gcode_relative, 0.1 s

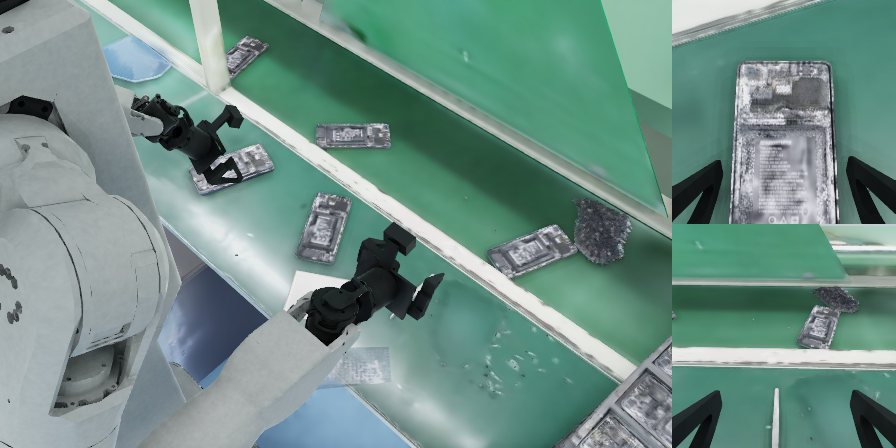R 451 -250 149, 94 0 -34, 0 -100 1, 89. L 452 236 25, 53 -18 -83, -32 -95 0, 89. Camera -64 -564 997, 45 43 -78, 69 -72 0

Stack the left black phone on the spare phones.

T1 G91 G1 X0.0 Y0.0 Z0.0 A0.0 B0.0 C0.0 S89.2
T2 G91 G1 X-0.5 Y0.0 Z5.7 A-0.1 B0.5 C-0.2 S90.0
